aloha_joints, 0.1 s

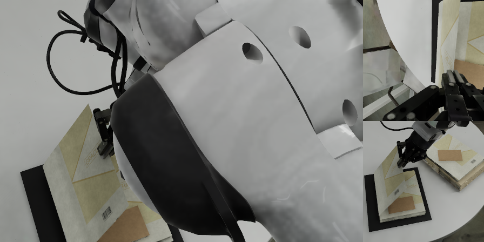R joints 36 35 -23 -115 65 123 136, 515 252 177, -17 57 -80, 15 -79 -60, 4. Camera 1 217 1032, 54 -9 -84, -17 -98 0
[0.633, 0.612, -0.405, -2.015, 1.133, 2.151, 2.367, 0.04]

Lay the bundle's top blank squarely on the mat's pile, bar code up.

[0.632, 0.637, -0.403, -2.018, 1.156, 2.167, 2.351, 0.00]
